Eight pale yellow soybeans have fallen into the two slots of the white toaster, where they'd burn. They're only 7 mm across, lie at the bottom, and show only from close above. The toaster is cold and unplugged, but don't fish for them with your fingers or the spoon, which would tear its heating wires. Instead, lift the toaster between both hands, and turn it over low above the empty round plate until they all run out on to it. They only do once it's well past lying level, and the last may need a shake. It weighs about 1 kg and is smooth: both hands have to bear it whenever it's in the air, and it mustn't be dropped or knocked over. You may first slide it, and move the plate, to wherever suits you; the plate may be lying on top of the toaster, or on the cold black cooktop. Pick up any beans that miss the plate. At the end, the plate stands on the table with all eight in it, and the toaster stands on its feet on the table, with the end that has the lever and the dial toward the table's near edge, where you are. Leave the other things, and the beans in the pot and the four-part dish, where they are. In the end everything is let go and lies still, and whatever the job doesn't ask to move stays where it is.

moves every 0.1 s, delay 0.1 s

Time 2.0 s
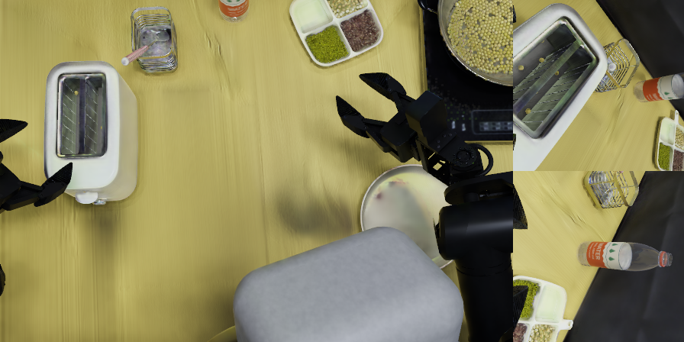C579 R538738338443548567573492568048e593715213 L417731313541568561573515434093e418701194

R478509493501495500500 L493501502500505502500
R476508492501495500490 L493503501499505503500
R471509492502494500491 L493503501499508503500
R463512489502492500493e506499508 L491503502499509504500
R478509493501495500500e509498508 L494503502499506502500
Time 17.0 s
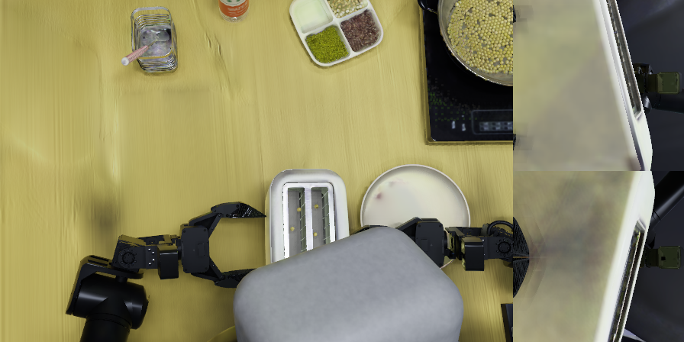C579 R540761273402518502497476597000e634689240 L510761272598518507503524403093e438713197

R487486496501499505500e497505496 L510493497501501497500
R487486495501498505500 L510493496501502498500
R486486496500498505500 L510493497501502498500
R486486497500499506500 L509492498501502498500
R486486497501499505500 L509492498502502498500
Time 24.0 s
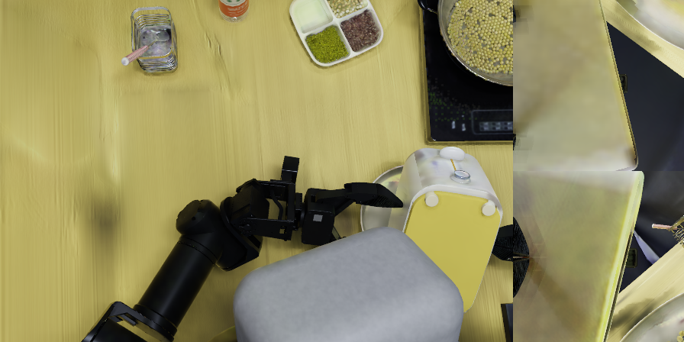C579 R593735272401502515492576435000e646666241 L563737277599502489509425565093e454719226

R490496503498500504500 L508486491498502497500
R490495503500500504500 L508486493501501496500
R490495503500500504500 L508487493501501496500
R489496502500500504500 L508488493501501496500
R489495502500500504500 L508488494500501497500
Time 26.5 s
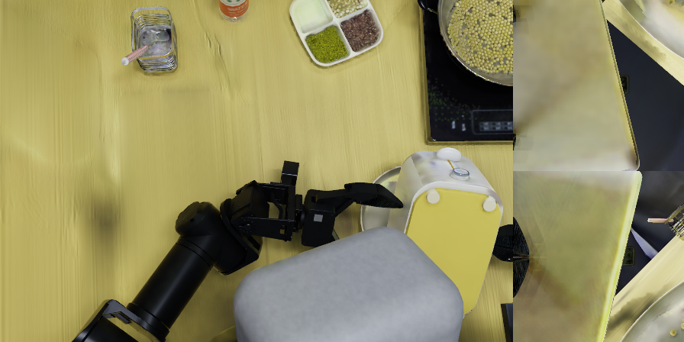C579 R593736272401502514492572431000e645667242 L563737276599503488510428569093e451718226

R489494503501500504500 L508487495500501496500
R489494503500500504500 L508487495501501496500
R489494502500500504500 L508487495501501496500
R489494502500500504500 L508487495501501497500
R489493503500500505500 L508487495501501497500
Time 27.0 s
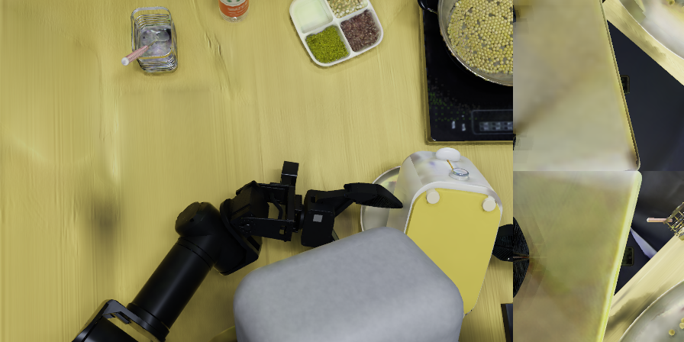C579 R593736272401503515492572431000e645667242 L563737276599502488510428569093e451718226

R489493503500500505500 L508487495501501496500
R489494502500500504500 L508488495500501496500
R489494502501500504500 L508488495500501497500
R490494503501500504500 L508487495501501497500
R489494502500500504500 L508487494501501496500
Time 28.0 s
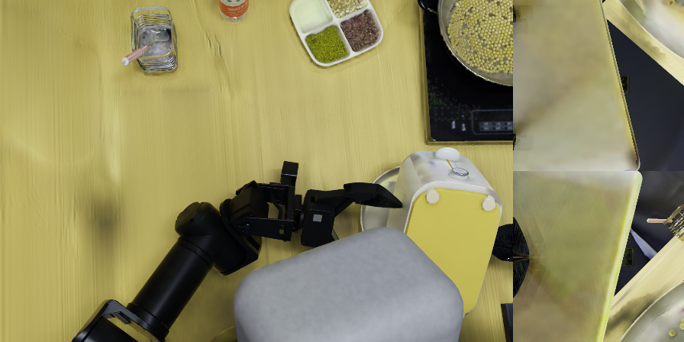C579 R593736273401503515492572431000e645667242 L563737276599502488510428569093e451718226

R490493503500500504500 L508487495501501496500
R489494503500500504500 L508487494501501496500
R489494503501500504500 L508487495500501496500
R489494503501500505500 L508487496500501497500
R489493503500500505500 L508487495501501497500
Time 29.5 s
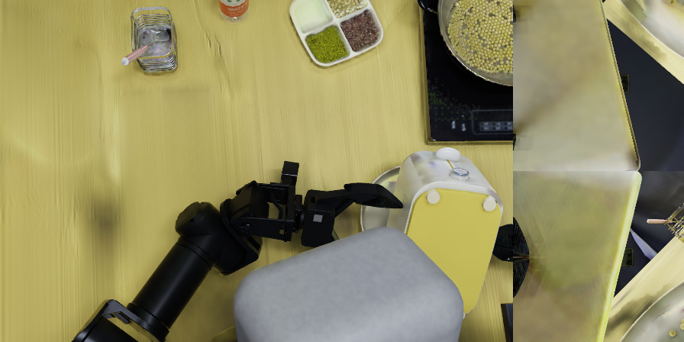C579 R593736272401502515491572431000e645667242 L563737276599502488510428569093e451718226

R489495503501500504500 L508488496500501497500
R489494503500500504500 L508488496500501497500
R489494502500500504500 L508487495501501497500
R489494503500500504500 L508487495501501496500
R490494503500500504500 L508487495501501496500
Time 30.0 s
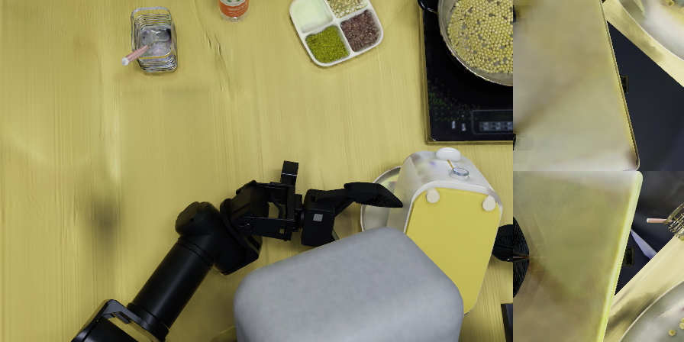C579 R593736272401503515492572431000e645667242 L563737276599503488510428569093e451718226

R489494503500500504500 L508487495501501496500
R489494503501500504500 L508487495501501497500
R490493503501500504500 L508487495501501497500
R489493503500500505500 L508487495501501496500
R489493502500500505500 L508488495500501496500
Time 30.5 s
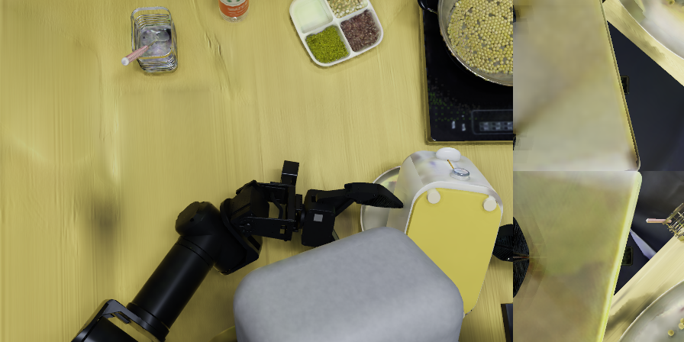C579 R593736273401503515491572432000e645667242 L563737276599503488510428569093e451718226

R489494502500499504500 L508489495500501497500
R489494503500499504500 L508488495501501497500
R489494503501500504500 L508487495501501496500
R489494503501500504500 L508487495501501496500
R489494503500500504500 L508488496501501496500
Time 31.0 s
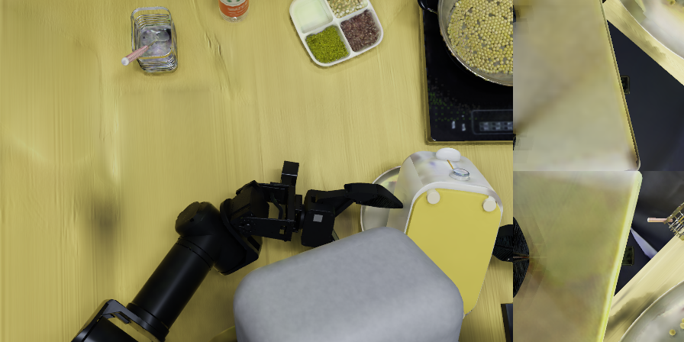C579 R593736272401503514492572431000e645667242 L563737276599502488510428569093e451718226

R489494503500500504500 L508488496501501497500
R490493503500500505500 L508487496500501497500
R490493504501500505500 L508486495500501496500
R489494503501500504500 L508487494501501496500
R489495503500500503500 L508488494501501496500
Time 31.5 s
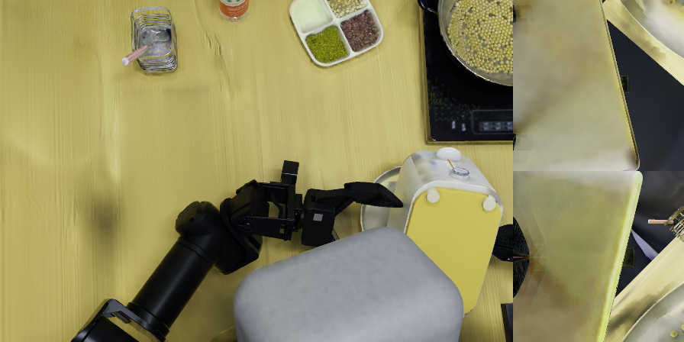C579 R593736272401502515491572431000e645667242 L563737276599503488510428569093e451718226

R489494503500500504500 L508488495501501496500
R490493503500500505500 L508487495500501497500
R490494503501500504500 L508487496500501497500
R489495503501500504500 L508487495501501496500
R489494503500500504500 L508487494501501496500
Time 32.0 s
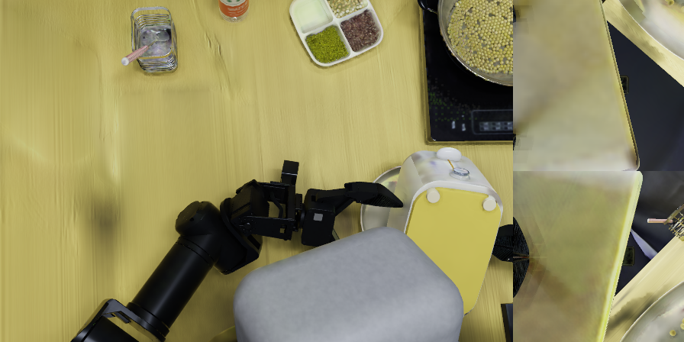C579 R593736272401502515492572431000e645667242 L563737276599503488510428569093e451718226

R489494502500500504500 L508488495501501496500
R489494502500500504500 L508488495501501497500
R490494503500500504500 L508488495500501497500
R490493503501500504500 L508487495501501496500
R489493503501500504500 L508487495501501496500
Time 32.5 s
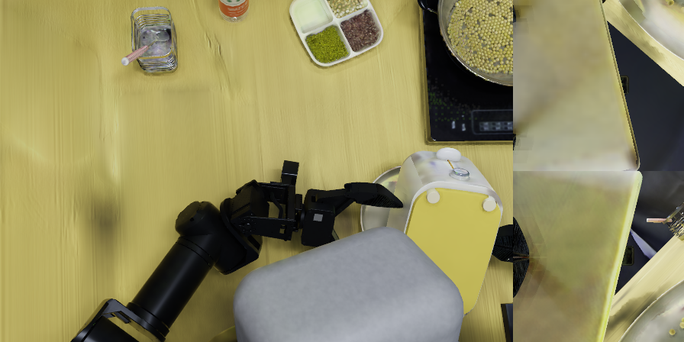C579 R593736272401503515492572431000e645667242 L563737276599503488510428569093e451718226

R489494503500500504500 L508487495500501496500
R490494503500500505500 L508488496500501497500
R490494503500500505500 L508488496501501497500
R490494503501500504500 L508487495501501497500
R490494503501500504500 L508487495501501496500
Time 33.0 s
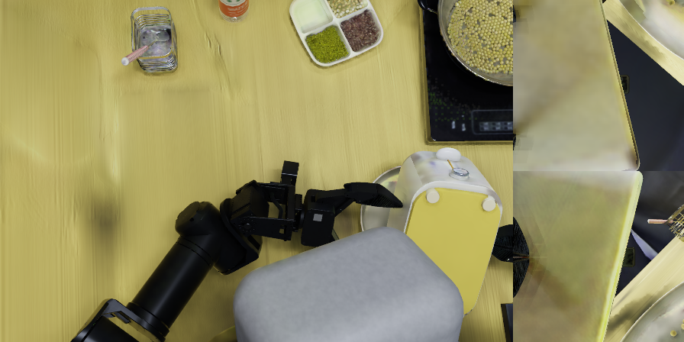C579 R593736272401502515491572431000e645667242 L563737276599503488510428569093e451718226

R489494503500500504500 L508487495501501496500
R489494503500500504500 L508488495501501496500
R489494503500500504500 L508488495501501497500
R490494503500500504500 L508487496501501497500
R490494503500500504500 L508487496501501497500
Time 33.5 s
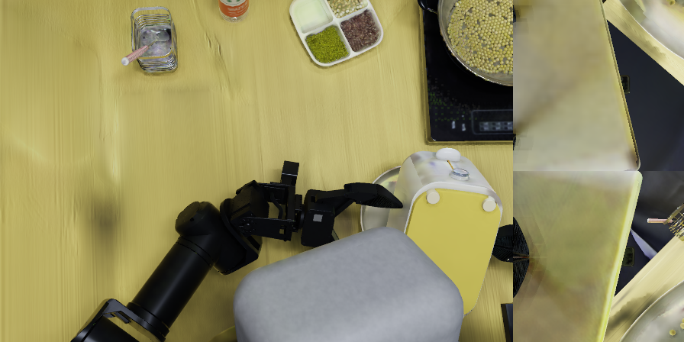C579 R593736272401502515491572431000e645667242 L563737276599503488510428569093e451718226

R489494503501500504500 L508487495501501496500
R489494504501500504500 L508487495501501496500
R489493503500500504500 L508487495500501496500
R490493503500500504500 L508487496500500496500
R490493503500500505500 L508487496501500497500
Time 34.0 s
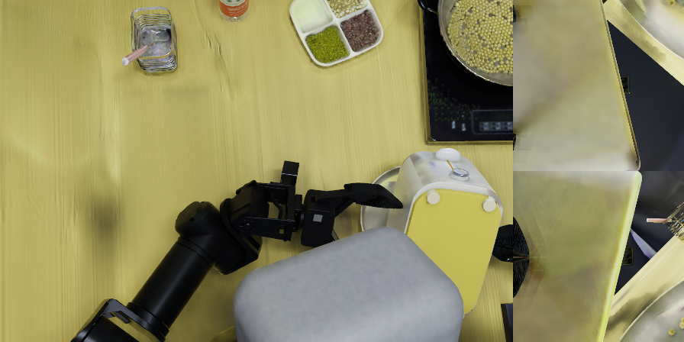C579 R593736272401503515492572431000e645667242 L563737276599502488510428569093e451718226

R490493503501500504500 L508487496501501497500
R489494503501500504500 L508487496501501496500
R489494504500500504500 L507488496500501496500
R489494503500500504500 L508488495500501496500
R489494503500499504500 L508488495501501497500
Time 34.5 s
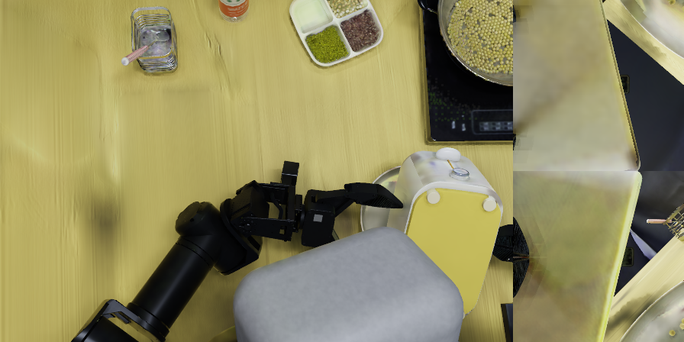C579 R593736272401503515492572431000e645667242 L563737276599502488510428569093e451718226

R489494503501500505500 L508487496501501497500
R489494504501500505500 L508487496501501496500
R489494503500500504500 L508487495501501496500
R489494503500500504500 L508488495500501497500
R490494504501500504500 L508487495500501496500
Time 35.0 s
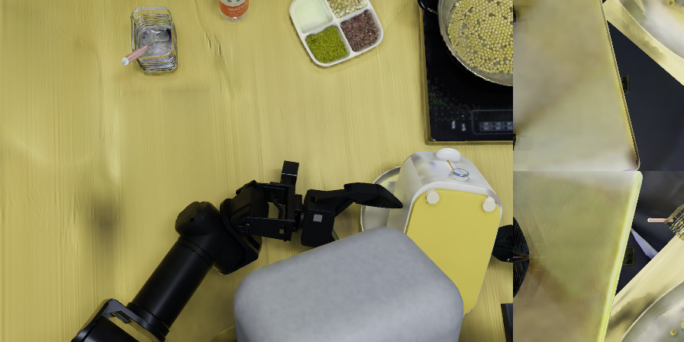C579 R593736272401502514492572431000e645667242 L563737276599503488510428569093e451718226

R490494504501500504500 L508486495501501496500
R489494503500500504500 L508487495501501496500
R489494503500500504500 L508487495501501497500
R490494504500500504500 L508487495501501497500
R490494504501500504500 L508487495501501496500
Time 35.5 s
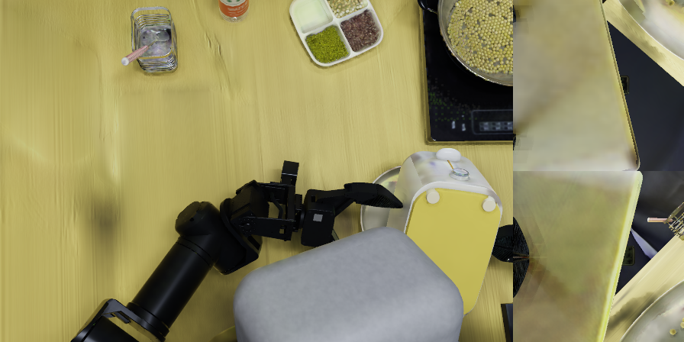C579 R593736272401502514492572431000e645667242 L563737276599503488510428569093e451718226

R489494504501500504500 L508487495501501496500
R489494503501500504500 L508488495500501496500
R489494503500500504500 L508488496500501497500
R490493503500500505500 L508487496500501497500
R490493503500500505500 L508487495501501496500
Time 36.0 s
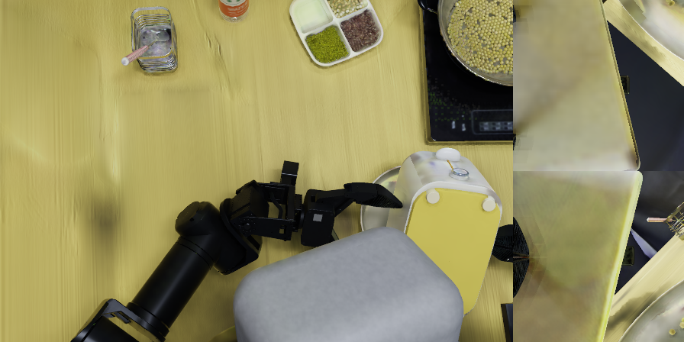C579 R593736272401502515492572431000e645667242 L563737276599503488510428569093e451718226

R489494503501500504500 L508487494501501496500
R489495503501500503500 L508488495501501497500
R490494503500500504500 L508488496501501497500
R489493503500500505500 L508487495501501496500
R489494503500500504500 L508487495501501496500
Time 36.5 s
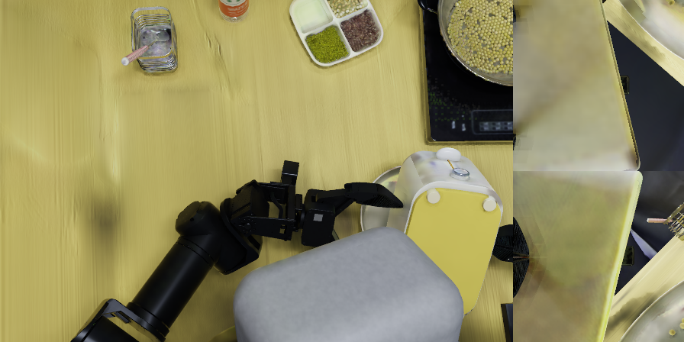C579 R593736272401502515492572431000e645667242 L563737276599503488510428569093e451718226

R489494503501500504500 L508488495501501496500
R490494504501500504500 L508487496501501496500
R490493503500500504500 L508487496500501497500
R489494503500500504500 L508488496500501497500
R489494503501500504500 L508487495501501496500
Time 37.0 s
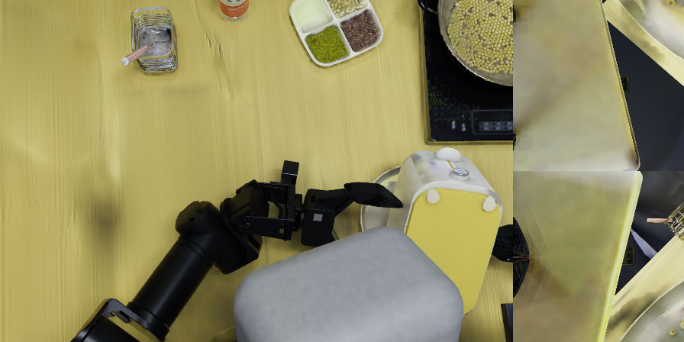C579 R593736272401503515492572431000e645667242 L563737276599503488510428569093e451718226

R490494504501500504500 L508487495501501496500
R490493503500500504500 L508487495501500496500
R490493503500500505500 L508487495501500497500
R489494503500500505500 L508487495500501497500
R489494503501500504500 L507488496500501496500
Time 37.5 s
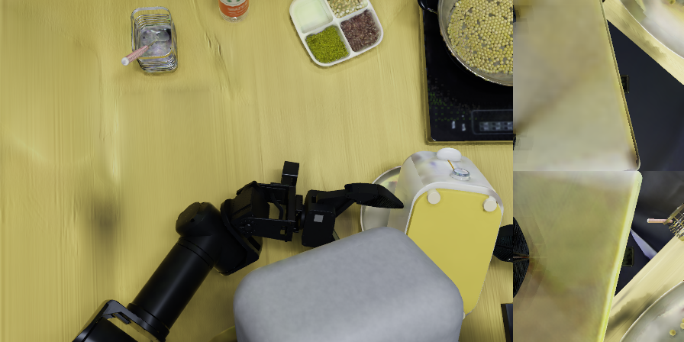C579 R593736272401502515491572431000e645667242 L564737276599503488510428569093e451718226

R488495503501500504500 L507489496501501496500
R489494503500500504500 L508488496501501496500
R490494503500500504500 L508487496501501497500
R490494503500500504500 L508487495501501497500
R490494503501500504500 L508487495501501496500
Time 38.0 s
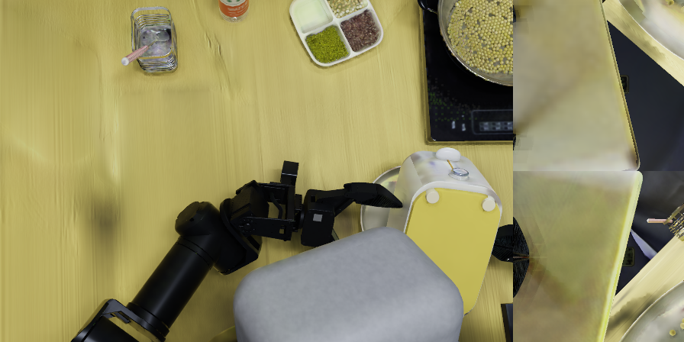C579 R593736272401502515491572431000e645667242 L563737276599503488510428569093e451718226

R489494503501500504500 L508487495501501496500
R489494503500500504500 L508487495500501497500
R490494503500500504500 L508487495500501497500
R490493503500500504500 L508486495501501496500
R490493503500500504500 L508487494501501496500
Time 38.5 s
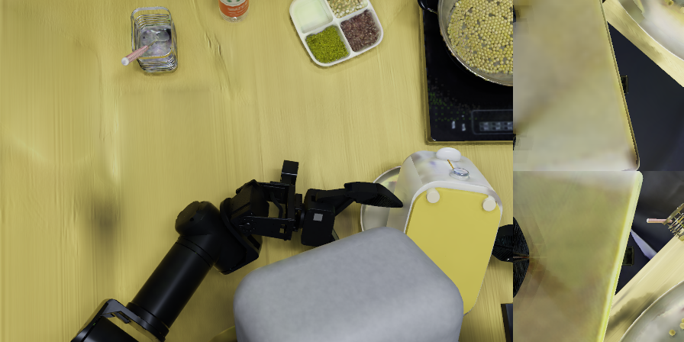C579 R593736272401502515491572431000e645667242 L563737276599503488511428569093e451718226

R490494503501500504500 L508487495501501496500
R490494503501500504500 L508487495500501496500
R489494503500500504500 L508488495500501496500
R489494503500499504500 L508488495500501496500
R490493503500500504500 L509488495501501496500
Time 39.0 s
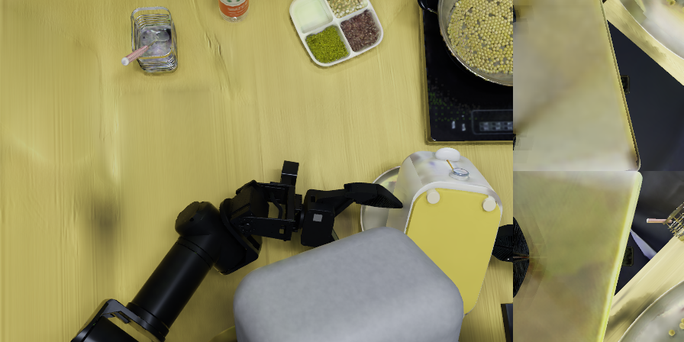C579 R593736272401503515492572431000e645667242 L563737276599503488510428569093e451718226

R490493504501500504500 L509487496501501496500
R490494504501500504500 L509487496501501497500
R490494503501500504500 L508487495501501497500
R490494503501500504500 L508487495501501496500
R489493503500500505500 L508487495501501496500
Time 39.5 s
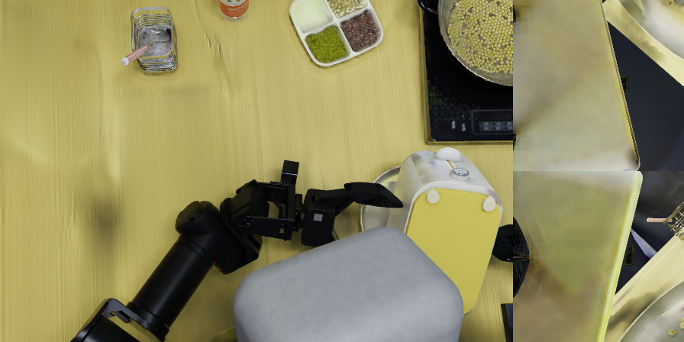C579 R593736272401503515492572431000e645667242 L563737276599503488510428569093e451718226

R489493503500500505500 L508487495500501496500
R489494503500500504500 L508488495500501497500
R489495503500500504500 L508488495500501497500
R490494503501500504500 L508487495501501496500
R490494503501500504500 L508486494501501496500
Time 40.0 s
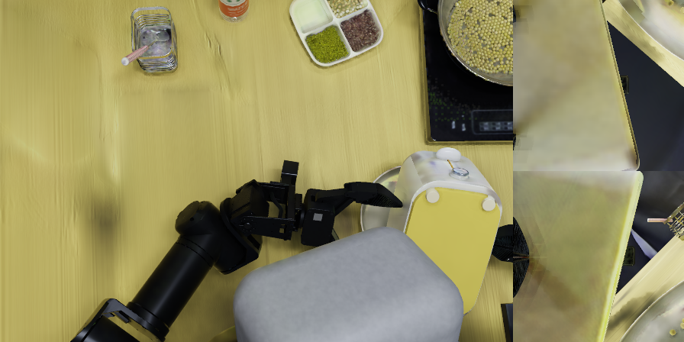C579 R593736272401502515492572431000e645667242 L563737276599503488510428569093e451718226

R490494503500500504500 L508487495501501497500
R490494503500500504500 L508488495501501497500
R489494503500500504500 L508487494501501496500
R489494503500500504500 L508487494501501496500
R489494503500500504500 L508488495500500496500
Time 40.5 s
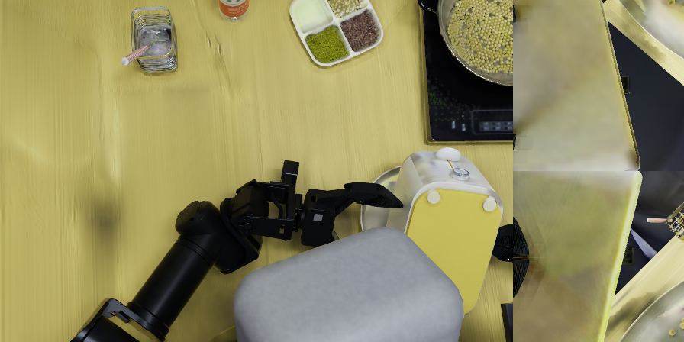C579 R593736272401503515492572431000e645667242 L563737276599503488510428569093e451718226

R490493503500500504500 L508488495500500496500
R490493503501500505500 L508487496500501496500
R489493504501500505500 L508487496501501497500
R489495503500500504500 L508488495501501497500
R489495503500500504500 L508488495501501497500
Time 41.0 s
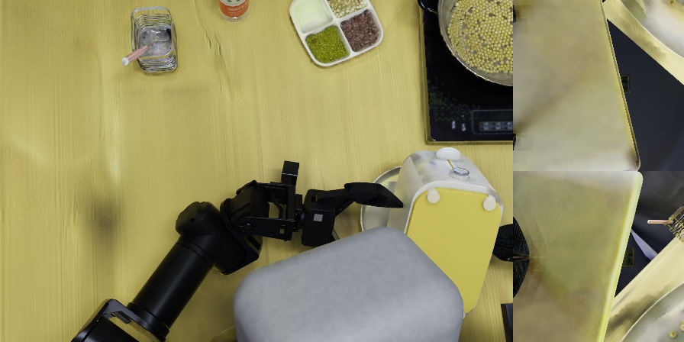C579 R593736272401502515491572431000e645667242 L563737276599502488510428569093e451718226

R489494503500500504500 L508487495501501496500
R489494503501500504500 L508487495501501496500
R489494503501500504500 L508487495501501496500
R489493504500500504500 L508487496501501496500
R489493503500500504500 L508487496500501497500
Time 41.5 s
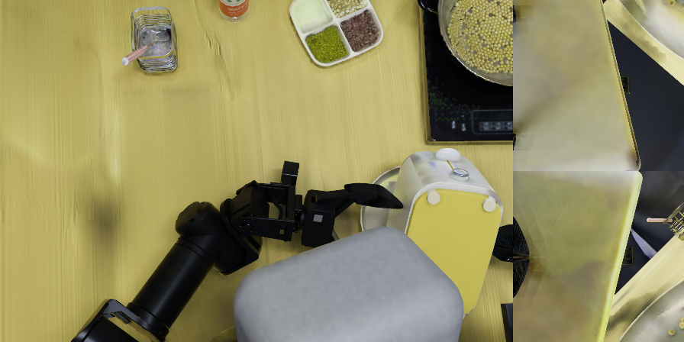C579 R593736272401503514492572431000e645667242 L563737276599502488510428569093e451718226

R489493504501500505500 L508487496500501497500
R490493504501500505500 L508486495501501496500
R489494503500500504500 L508487494501501496500
R489494503500500504500 L508488495501501496500
R489494503500500504500 L508488495501501496500
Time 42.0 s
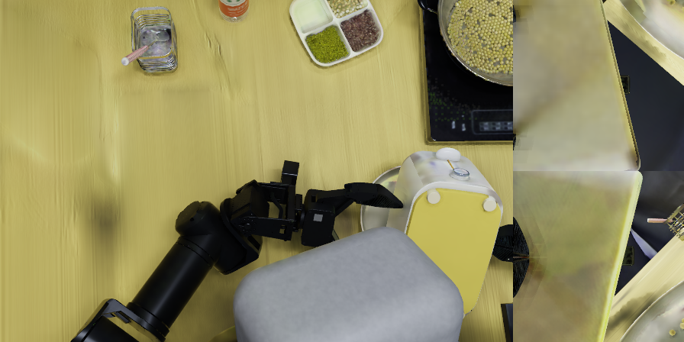C579 R593736272401502515492572431000e645667242 L563737276599503488510428569093e451718226

R489494503501500504500 L508488495500501497500
R489494503501500504500 L508488496500501497500
R489493503500500505500 L508486495501501496500
R489493503500500505500 L508486495501501496500
R490491502504500504500 L508486496505501496500
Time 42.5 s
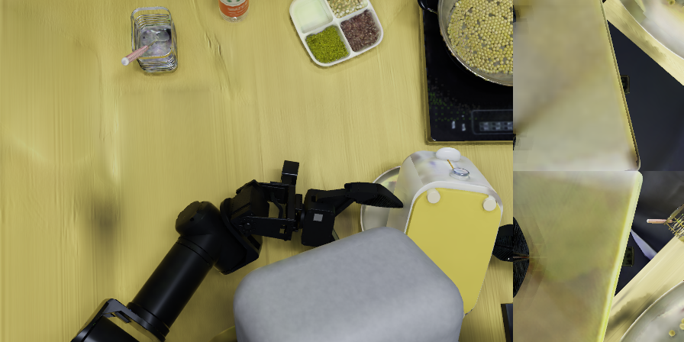C579 R593736272401502515491572431000e645667242 L563737276599503488510428569093e451718226

R490490502508499503500 L507486496509501496500
R489491503514499503500 L507487497514501495500
R489494503517499504500 L506490498517501494500e499497516
R489496502518499504500 L507492498517502493500e498496519
R488497500518499503500 L506492495518503494500
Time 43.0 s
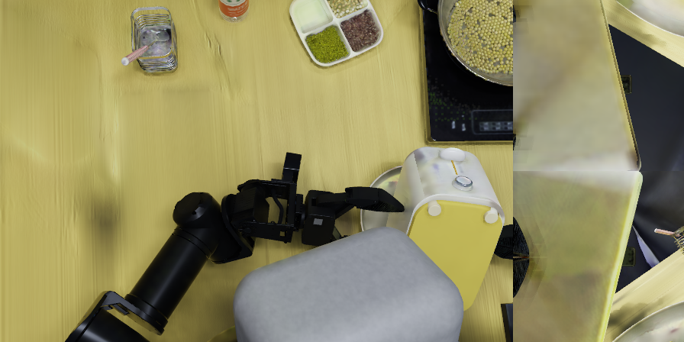C579 R593736273401501514494585448000e647664241 L564737276599501488508415552093e451718230

R489497500517499503500 L507491495518502494500
R489495501517499503500 L507489497518502494500
R489494502518499503500 L507488498518502494500e495496512
R489495502518498503500 L507488498518502494500e490495513
R488496501518498503500 L507488493518503494500
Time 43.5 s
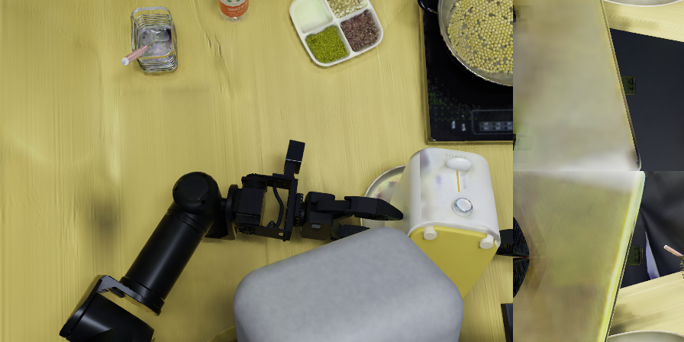C579 R593738273401501512498597478000e648661238 L564739277599501486504403523093e450716235

R489497500518498503500 L508489492518504494500
R489495500518498503500 L508487492518504494500
R488494499518498503500 L508486493518503494500
R488493499517499503500 L508485492518503494500
R488492498517498502500 L508484491517503494500e491497503
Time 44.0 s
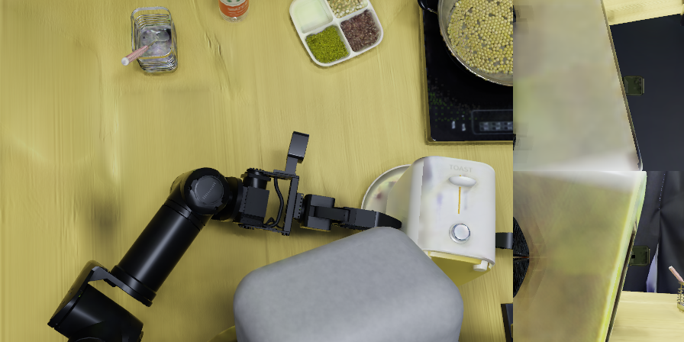C579 R593739273400501509502599510000e648660237 L563740277599502484500400490093e445715238

R488491498518498502500 L508483490517503494500e490497503
R488490499518498502500 L508483489518504494500
R485490498517498502500 L504483487518504495500
R481489498517497502500 L500481488518503495500
R474489497518496502500 L494481488517502495500
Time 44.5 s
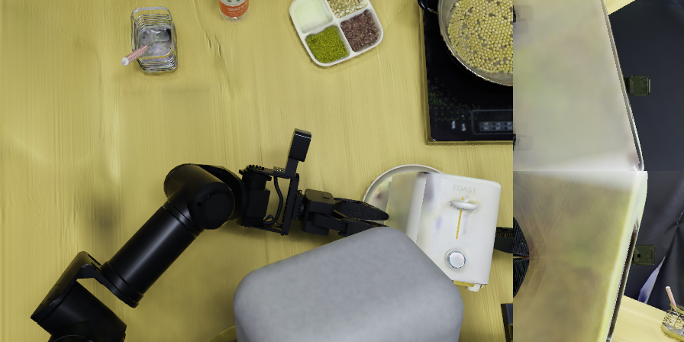C579 R592738273400504507507591541000e649657236 L562739277598504482496409459093e439713238

R470489497518495502500 L490483486517501495500
R465488497518495503500 L485484484517500495500
R462487498518495503500 L482484483517500496500
R458488497518494503500 L478487483517500496500
R456489497518494503500 L476487484517499496500e477491471
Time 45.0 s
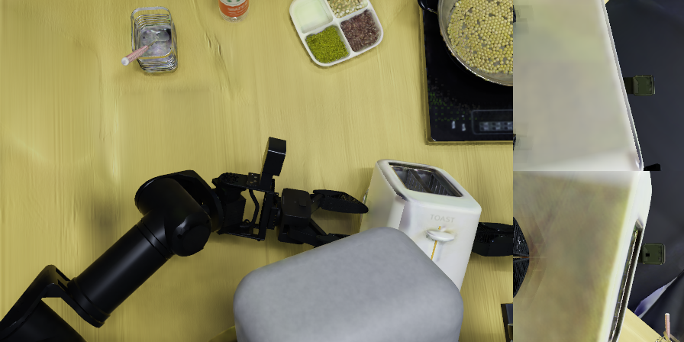C579 R581737272400508501507573568000e649656235 L552737276599507487496427431093e427709231

R453490498519494503500 L473490485517498496500e477490468
R452490499519494504500 L472491486517498497500
R451491500519493504500 L472494487517498497500
R451492500520493504500 L472496488518497498500
R452493500520494505500 L473500488517497498500
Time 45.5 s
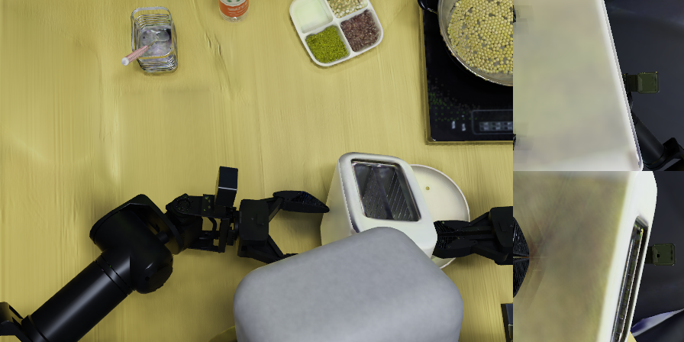C579 R564739272401514494502548587000e648661236 L535737274599510495500454411093e414702218

R453495499520494506500 L474503488517497499500
R455500499520495506500e489533496 L477508489517497499500
R458502499519495506500e487534495 L480512491517497499500e502499478
R462503498519497506500 L484513492517498499500e508504481
R466503498519497506500 L489511494517498499500
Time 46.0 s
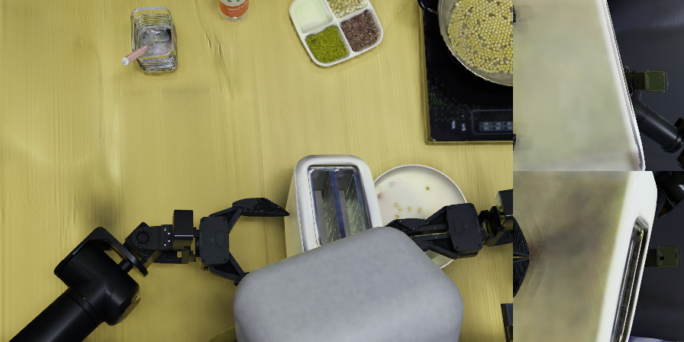C579 R549746272402518491494517598000e644673236 L519745271599512504506485401093e409697209

R472503498519498505500 L495507496517498499500
R476503498519498505500 L500507497518499499500
R482502498517499506500 L506505498517500498500
R485503498515499506500 L509505498515500498500
R486506498511500506500 L511507499511500498500
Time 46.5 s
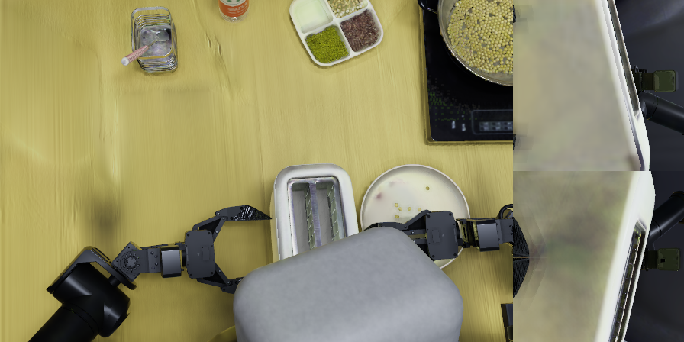C579 R543754272402521494491486599000e638684235 L513755271598514510508515401093e413701205

R486507499507500506500 L511508499507500497500
R486505498504500505500 L511506499504501497500
R487502498504499505500 L512502499504501497500
R487498497503499505500 L512498498504501497500
R487497497502499505500 L512497498502501496500
